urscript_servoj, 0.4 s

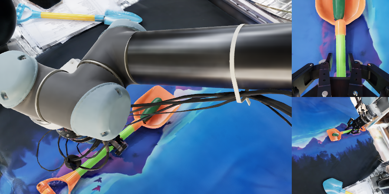R joints 24 -74 100 -106 -113 114, 476 187 26, 2 -41 -91, -100 -5 0, 37. Camera 130 398 717, 46 -40 -79, -65 -76 1
servoj([0.4174, -1.2945, 1.7391, -1.8534, -1.9639, 1.9891])
rq_move(148)

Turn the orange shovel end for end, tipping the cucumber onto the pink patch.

servoj([0.4169, -1.2960, 1.7409, -1.8545, -1.9640, 1.9865])
rq_move(254)
